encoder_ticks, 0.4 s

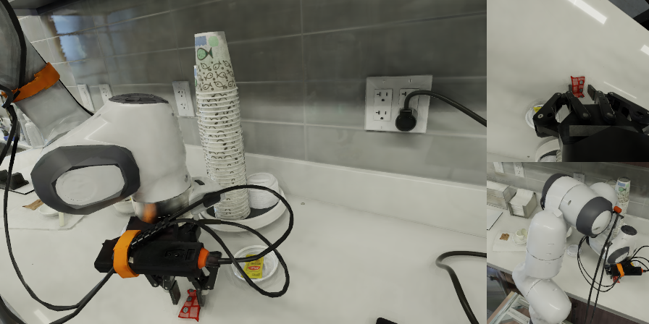R joints -20 12 -2 -149 3 161 -56, 405 -165 24, 0 0 -100, -53 85 0, 45. Camera 215 -515 423, 67 64 -39, 65 -75 -11
1819,2183,2025,354,2085,3883,1408,45

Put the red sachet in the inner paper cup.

1817,2209,2026,366,2086,3893,1405,44
